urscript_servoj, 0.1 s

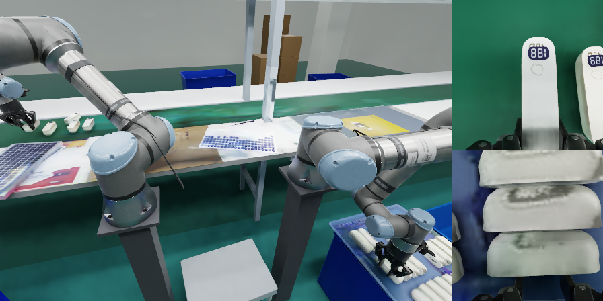R joints -192 -170 -125 24 90 -15, -207 -616 -375, 0 1 -100, -100 -3 0, 41. L joints -37 -139 -66 -53 76 52, 650 848 48, 31 0 -95, 0 -100 0, 34. Camera -525 142 511, 82 -21 -53, -25 -97 0
servoj([-3.3574, -2.9708, -2.1774, 0.4237, 1.5689, -0.2556]) # right
rq_move(135) # right
servoj([-0.6386, -2.4328, -1.1606, -0.9258, 1.3204, 0.8998]) # left
rq_move(155) # left

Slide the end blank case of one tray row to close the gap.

servoj([-3.3460, -2.9497, -2.1502, 0.3830, 1.5699, -0.2446]) # right
servoj([-0.6392, -2.4420, -1.1674, -0.9120, 1.3207, 0.8992]) # left
rq_move(254) # left
